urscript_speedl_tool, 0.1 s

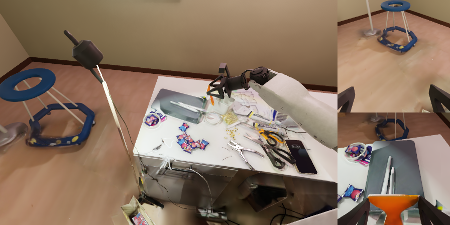R 199 512 610, -79 53 31, 36 0 93, 59. L -348 610 40, -60 36 72, 77 2 63, 89. Base. Head -40 48. Camera 697, 0 74 67, 100 0 0

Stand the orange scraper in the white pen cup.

speedl(in_tool([0.014, 0.118, -0.103, -0.32, 0.33, 0.17]), a=5) # right
rq_move(101) # right
speedl(in_tool([0.000, 0.000, 0.000, 0.00, 0.00, 0.00]), a=5) # left
rq_move(2) # left
set_base([0.000, 0.000, 0.00])
set_head([0.00, 0.00])
